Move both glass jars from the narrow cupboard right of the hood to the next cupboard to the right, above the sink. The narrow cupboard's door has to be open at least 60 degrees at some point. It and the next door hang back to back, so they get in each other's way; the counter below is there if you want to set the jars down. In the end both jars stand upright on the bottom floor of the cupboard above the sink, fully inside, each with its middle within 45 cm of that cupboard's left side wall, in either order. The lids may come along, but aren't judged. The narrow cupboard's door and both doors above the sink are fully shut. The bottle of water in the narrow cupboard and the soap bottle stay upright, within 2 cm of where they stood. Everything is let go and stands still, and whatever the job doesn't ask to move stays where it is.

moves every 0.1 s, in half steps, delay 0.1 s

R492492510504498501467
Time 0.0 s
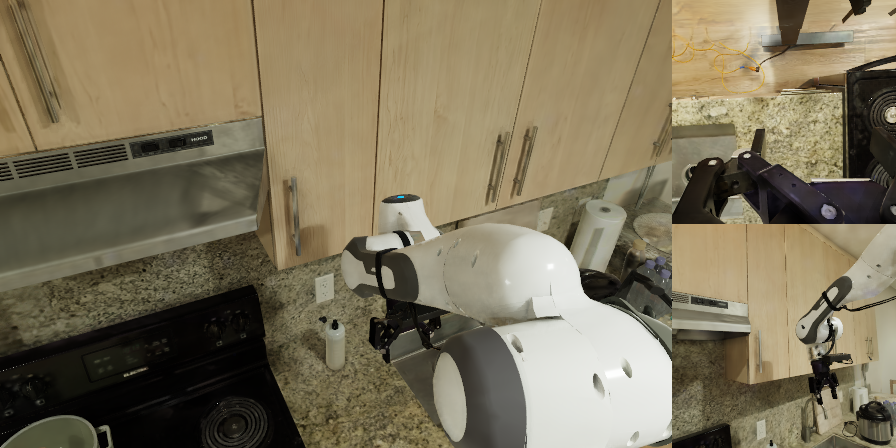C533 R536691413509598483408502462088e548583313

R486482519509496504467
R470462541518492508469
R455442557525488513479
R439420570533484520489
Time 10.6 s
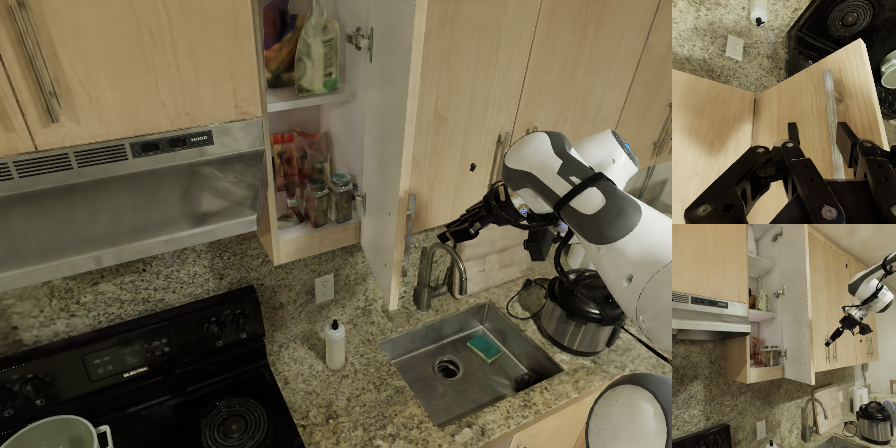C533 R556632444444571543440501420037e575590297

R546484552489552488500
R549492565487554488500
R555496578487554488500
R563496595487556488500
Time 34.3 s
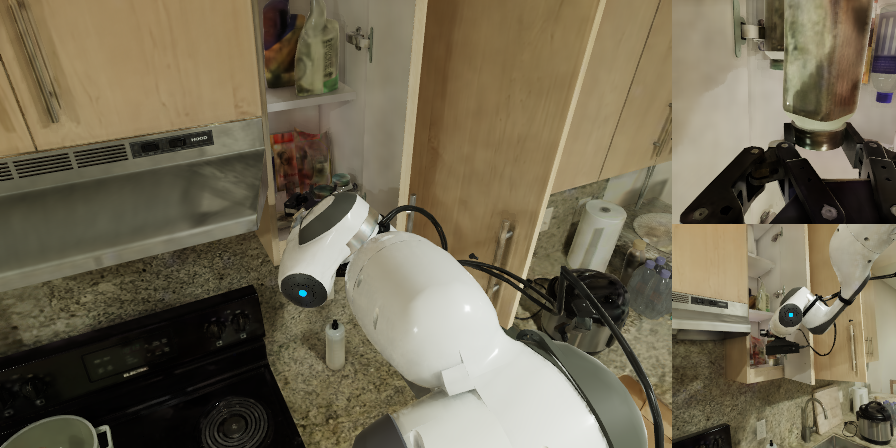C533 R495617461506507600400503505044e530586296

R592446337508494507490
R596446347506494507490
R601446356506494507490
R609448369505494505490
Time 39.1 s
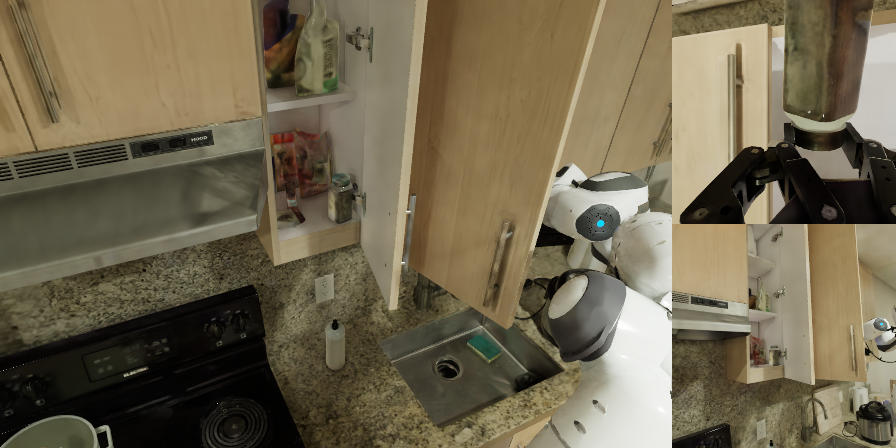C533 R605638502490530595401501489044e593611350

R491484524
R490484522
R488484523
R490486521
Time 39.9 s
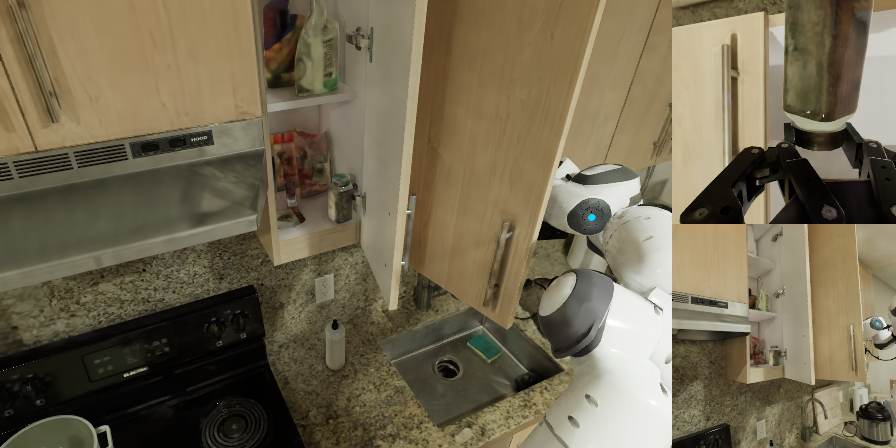C533 R603636505491529595400500491044e591612352

R505504497
hold
hold
R497498496
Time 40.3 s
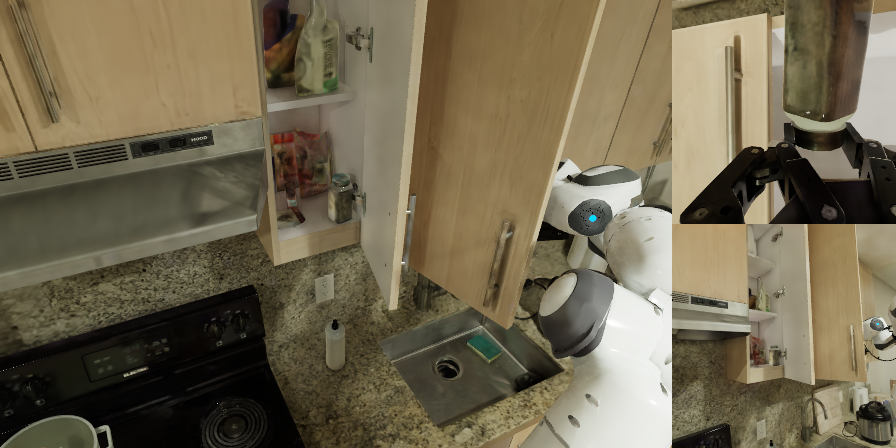C533 R604636506491529595400500491044e592612352

R497498496
R497498496
R497498496
R497498496
R495500507504496499490
R492504518508494500490
R487508544519492502490
R485512564529490504490
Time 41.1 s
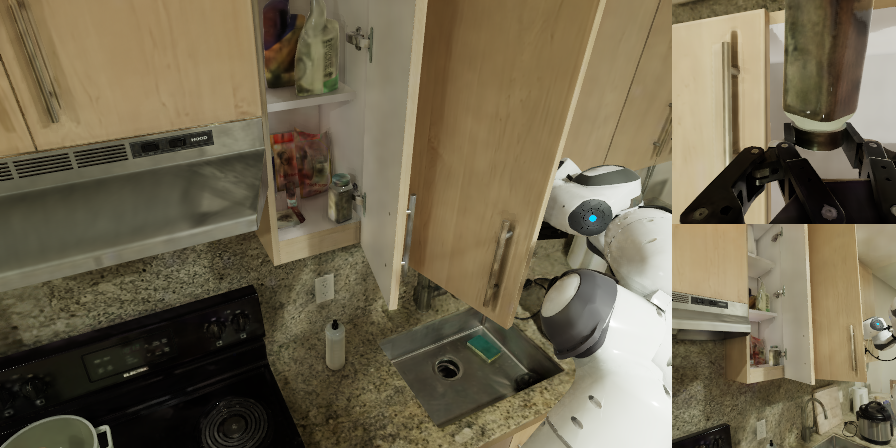C533 R603635506490527596401501490044e593614353

R473520596536494505490
R464524620540500506490
R459522633534510507490
R455520636526516509490
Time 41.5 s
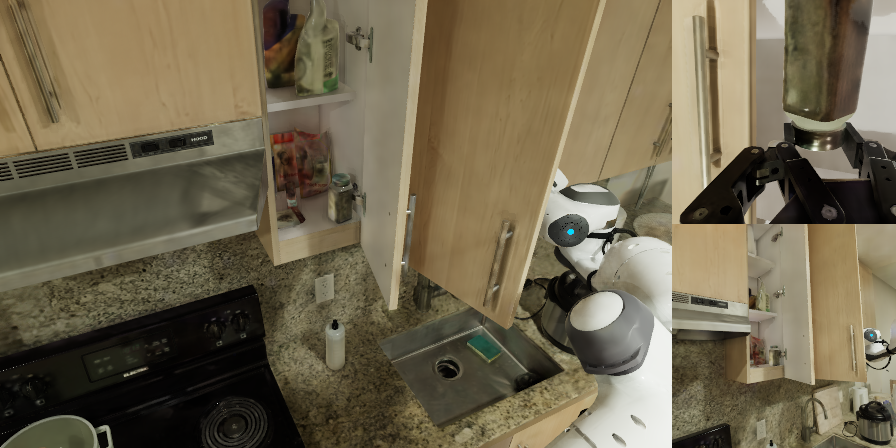C533 R598636518490512599401504489044e601628357

R455520626516520509490
R451514615509522506490e449600588
R452508592505518503490e446572573
R456506573502514500490
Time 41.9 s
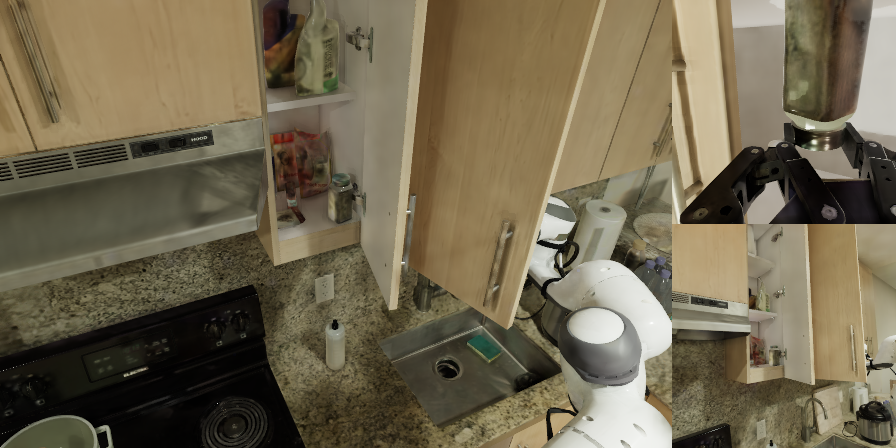C533 R594639535501504600400500501044e600645367

R464512551502508498490
R469514537
R472514524
R471514518
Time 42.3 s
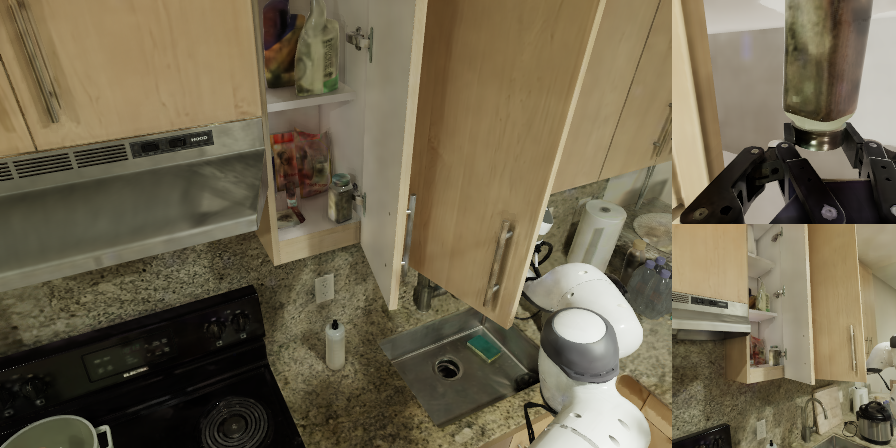C533 R592642542508504600400499508044e595651373

R468508515
R464502512
R462502512502494498490
R459502511502494498490
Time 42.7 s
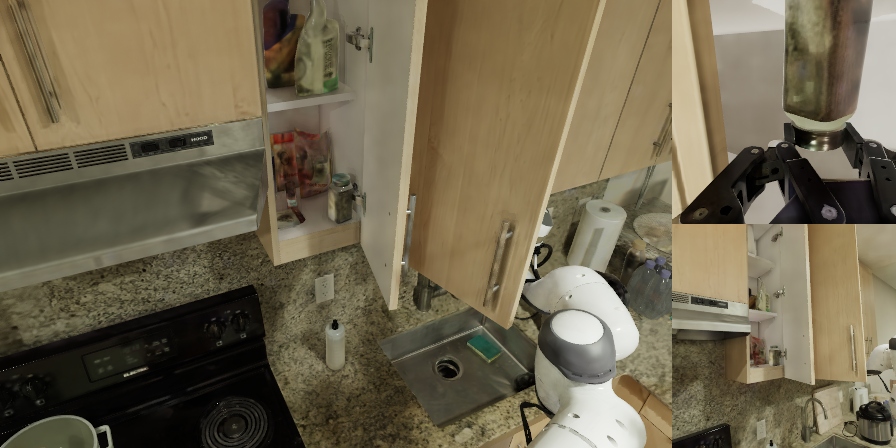C533 R594643543509504600400499509044e595653374

R459502511501494496490
R457502511499494496490
R461502508500494498490
R473502506
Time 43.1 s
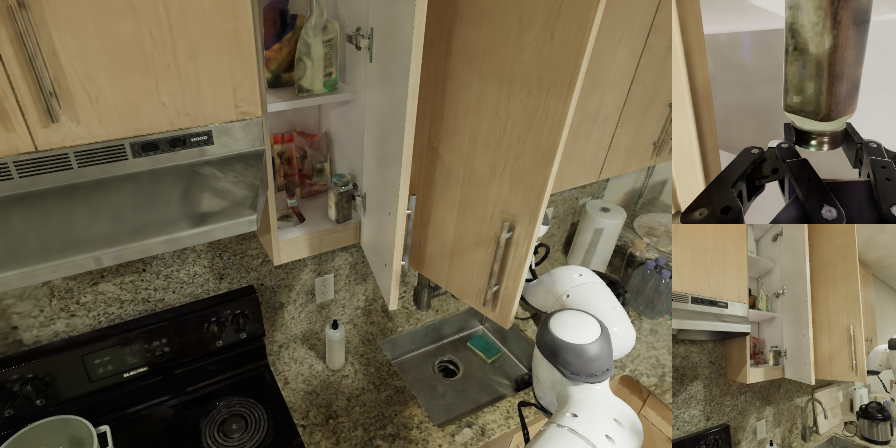C533 R591643544508503600400500508044e594653375

R486502503
hold
R505502497
R505502497
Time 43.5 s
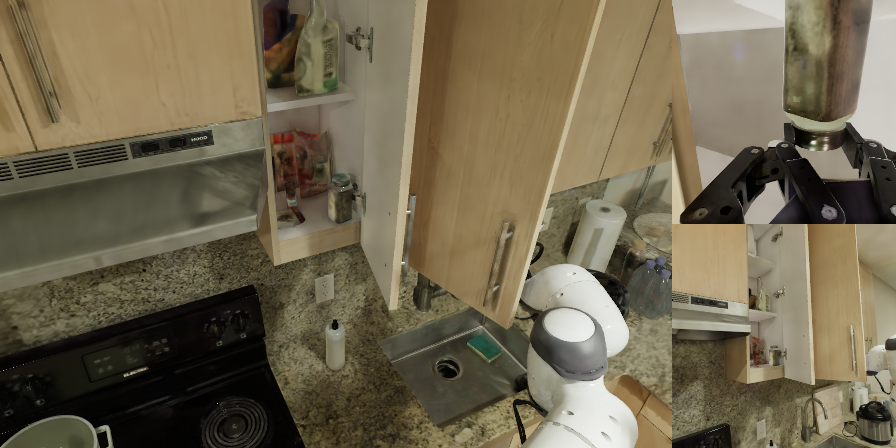C533 R588643545506503600400500506044e592653376

R504502497
hold
hold
hold
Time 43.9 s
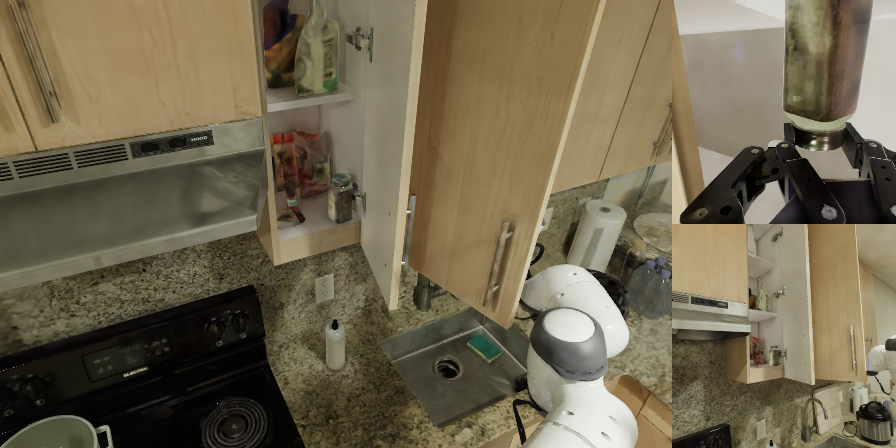C533 R588643545506503600400499506044e592653376

hold
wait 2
R500498498500500498525
R500496498500500498525
R500492490500500498525
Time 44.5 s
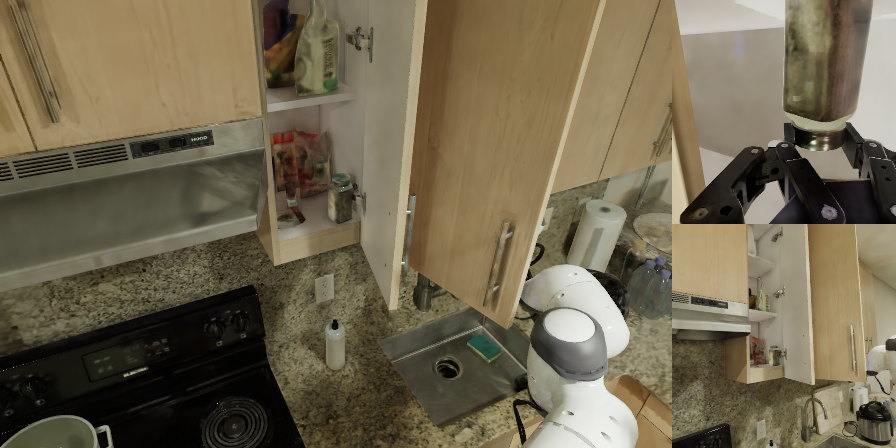C533 R589643544506503600400500506051e593653375

R498488480500500498517
R495478458500496498508
R491468439502492498500
R496456405505484497500
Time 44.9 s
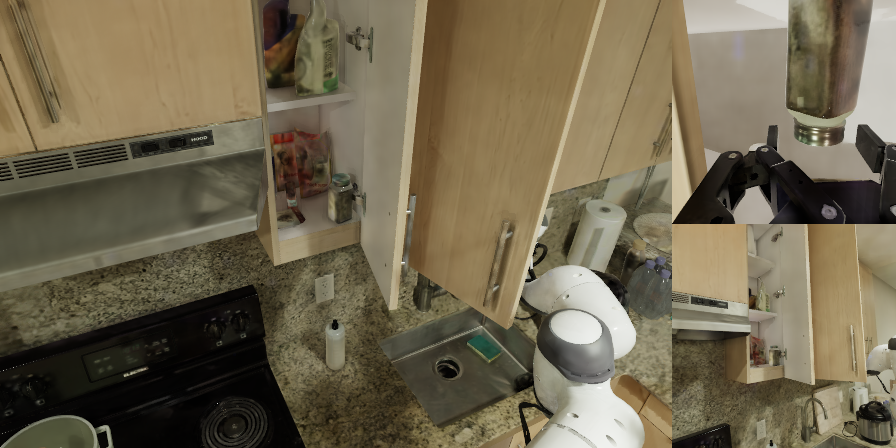C533 R589642541504503600400501504069e597652371

R499448378509474496500
R507440358509468494500e596472386
R517436349509466492500e582458383
R520422355506470491500
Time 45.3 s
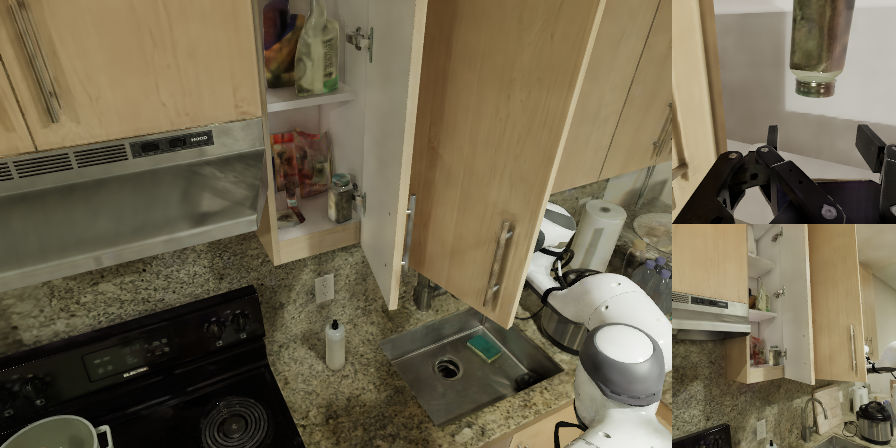C533 R592634524489498599401503489069e608647359

R516412364502474489500
R510400383497482486500
R507390398490488484500
R506378411487498484500
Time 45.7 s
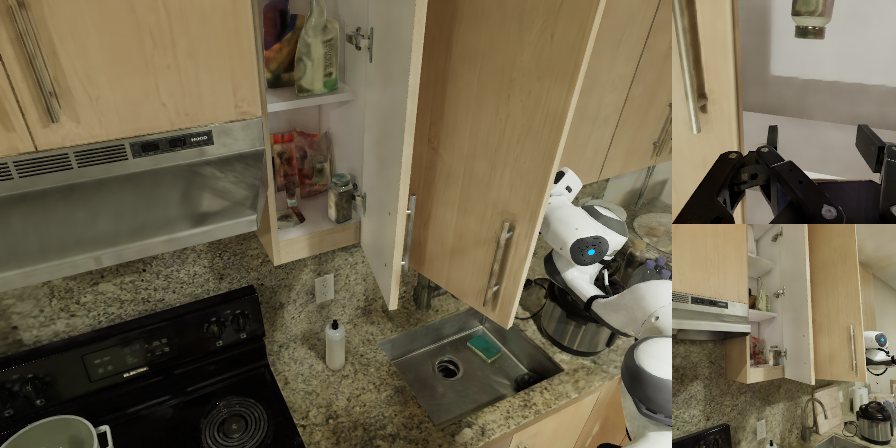C533 R598619504476494597403507477069e612635346

R505372417485506485500
R511368418483516485500
R517374417483524485500
R531396406485528489500
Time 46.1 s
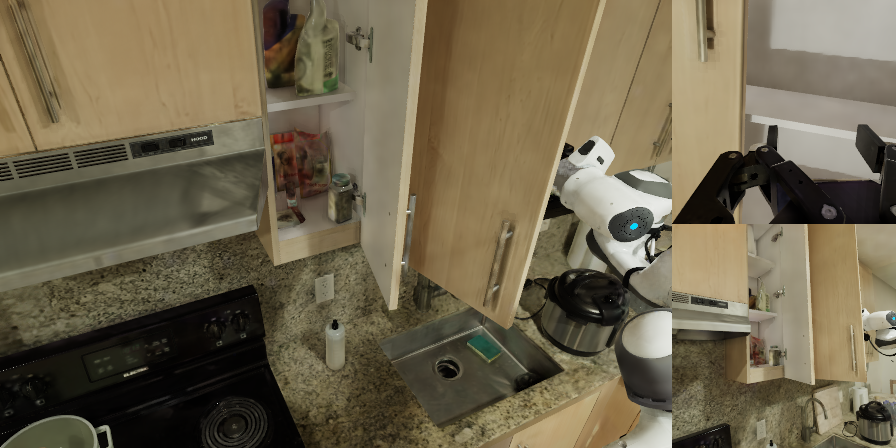C533 R601598491479499598403512479069e603614335

R541418395486530491500
R549448381487528495500
R553468372489526498500
R550480371492526500500
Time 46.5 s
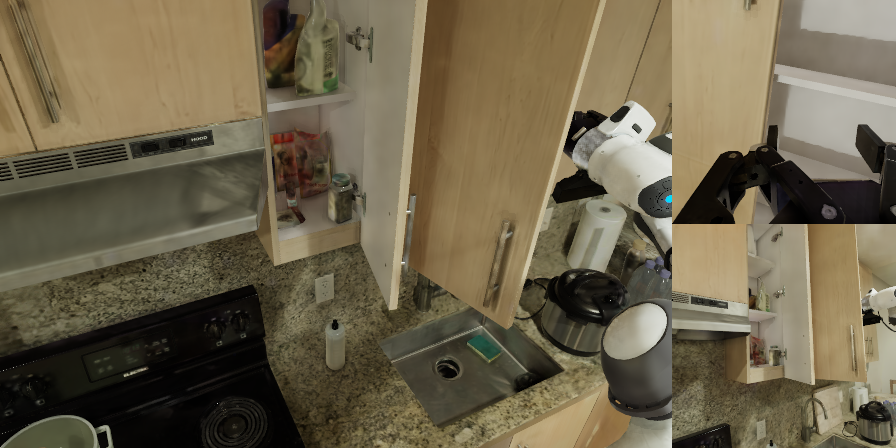C533 R610581474492501600402517492069e592599321

R546484370492524500500
R537484374494524501500
R529484375494524501500
R510484373496524503500
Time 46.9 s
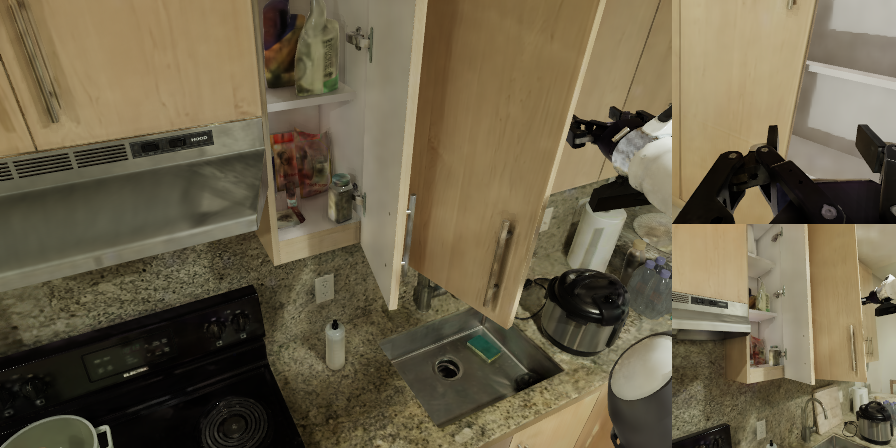C533 R619575453504502600402518504069e583593303

R497486368498522502500
R475490364500520500500
R460490357502518500500
R433492359506514499500
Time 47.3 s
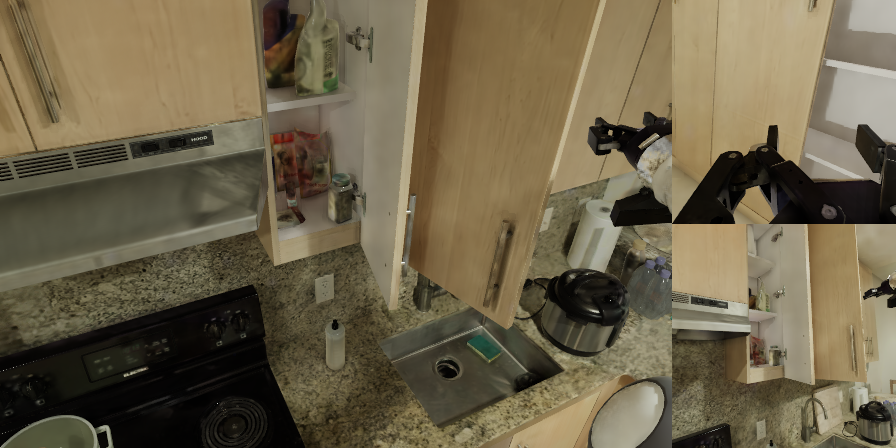C533 R619571433514502599402517514069e571591287

R413496361510510498500
R388506374513506495500
R372516388515504495500
R354526427515502495500
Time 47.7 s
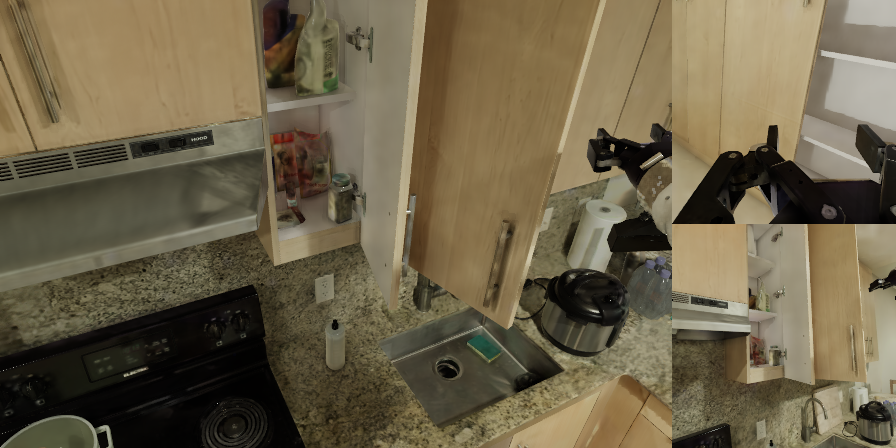C533 R607569415516498599403516516069e560596270

R340534458515502495500
R335538494513502493500
R336538516511502494500
R338536528511502496500
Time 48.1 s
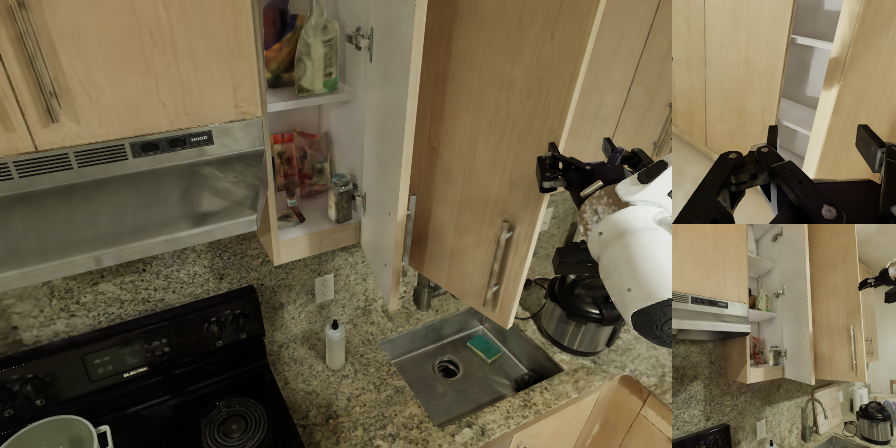C533 R584573412514492599403517515069e556603257

R342532535512500498500e536540466
R342530537512500498500e546532478
R342532535509500496500
R344536527507502496500
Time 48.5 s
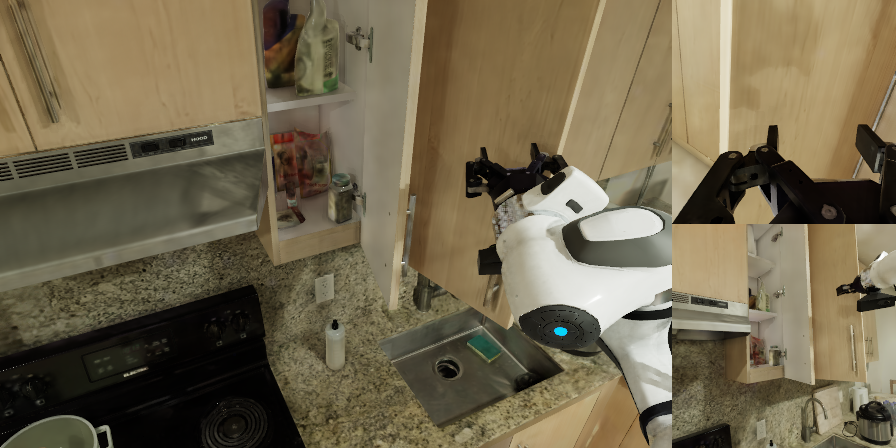C533 R564576419513489599402515515069e557606254

R347534522507504496500
R350536517507506496500e510494508
R350540515507506496500e508486517
R350548515508504498500
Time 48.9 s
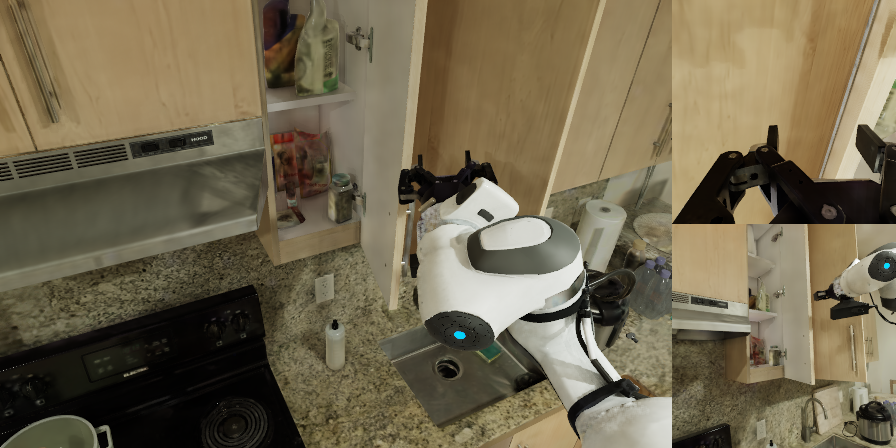C533 R541582424513487598402516515069e559605256

R350552517506504499500
R362558533506506499500
R371562550504508499500
R395564575502510500500
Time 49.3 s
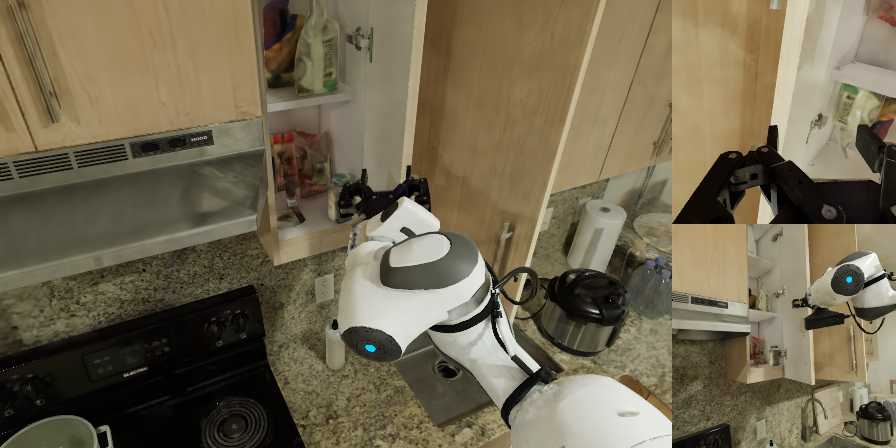C533 R517592428514487598402515516069e558599263

R414560596502510500500
R432550606502510502500
R443542610501508504500
R451538608501506504500
